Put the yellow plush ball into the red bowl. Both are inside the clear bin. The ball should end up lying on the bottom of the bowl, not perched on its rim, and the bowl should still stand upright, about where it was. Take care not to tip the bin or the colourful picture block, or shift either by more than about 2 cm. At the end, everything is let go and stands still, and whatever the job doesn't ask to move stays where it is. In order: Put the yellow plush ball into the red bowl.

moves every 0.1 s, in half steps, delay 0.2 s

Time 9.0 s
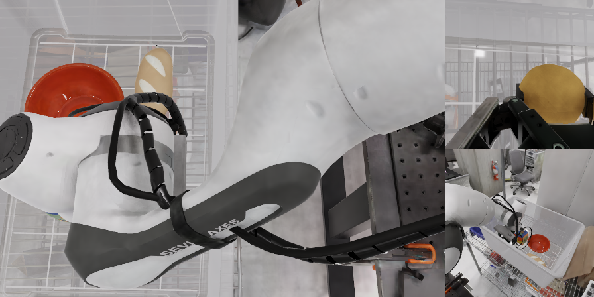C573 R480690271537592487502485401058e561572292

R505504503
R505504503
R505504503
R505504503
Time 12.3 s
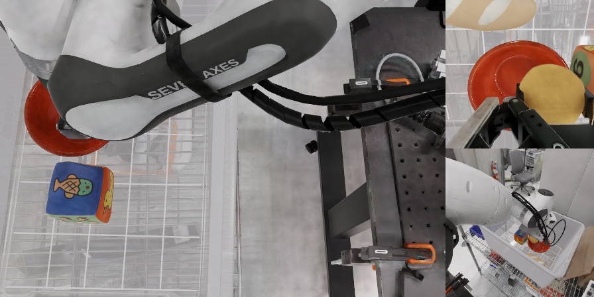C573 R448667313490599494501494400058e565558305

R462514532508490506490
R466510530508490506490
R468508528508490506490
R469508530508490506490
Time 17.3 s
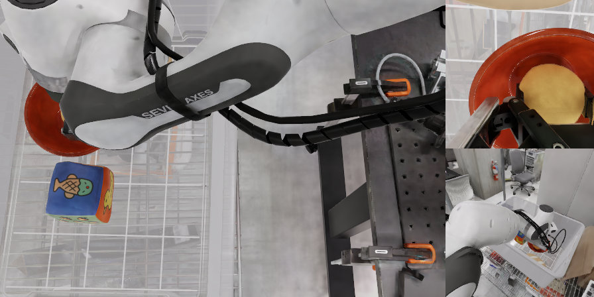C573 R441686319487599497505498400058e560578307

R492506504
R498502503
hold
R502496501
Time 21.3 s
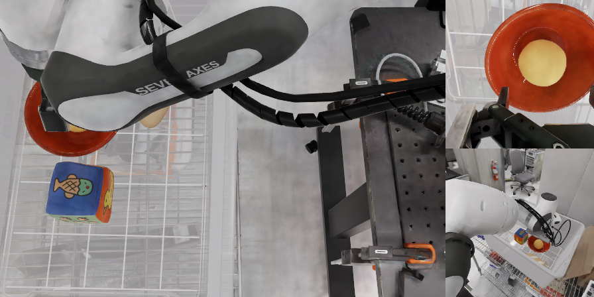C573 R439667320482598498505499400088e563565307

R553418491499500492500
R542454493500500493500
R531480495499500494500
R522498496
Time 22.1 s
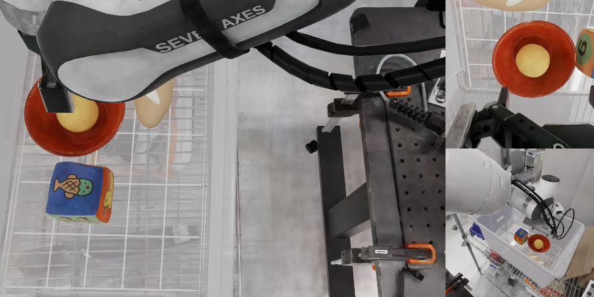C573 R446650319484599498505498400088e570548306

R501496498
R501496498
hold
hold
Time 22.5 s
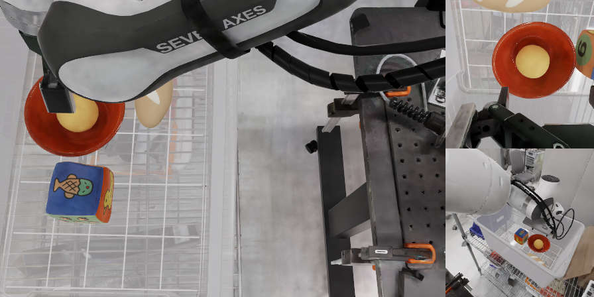C573 R446650319484599498505498400088e570548306

hold
hold
hold
hold
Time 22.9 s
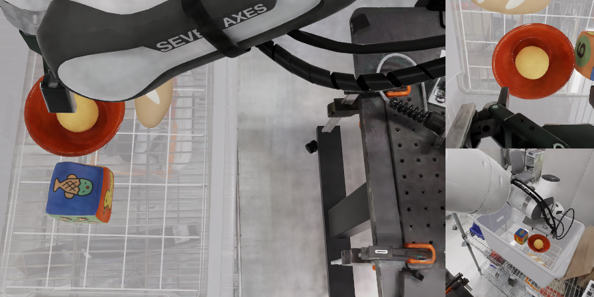C573 R447650319485599497505498400088e570548306

hold
hold
hold
hold
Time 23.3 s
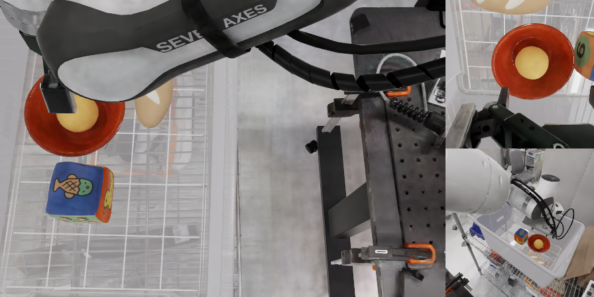C573 R447650319485599497505498400088e570548306

hold
hold
hold
hold
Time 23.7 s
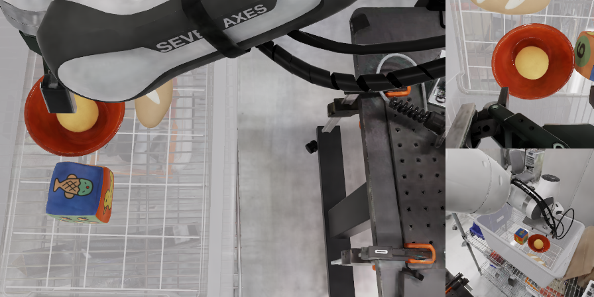C573 R447650319485599497505498400088e570548306

hold
hold
hold
hold
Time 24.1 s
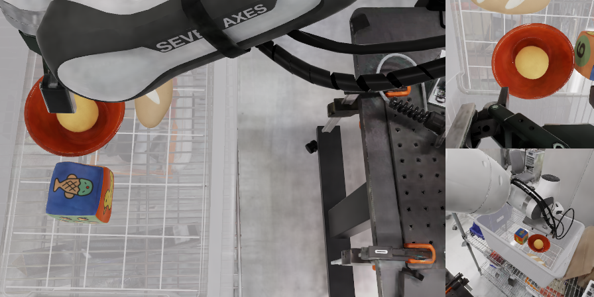C573 R447650319485599497505498400088e570548306

done
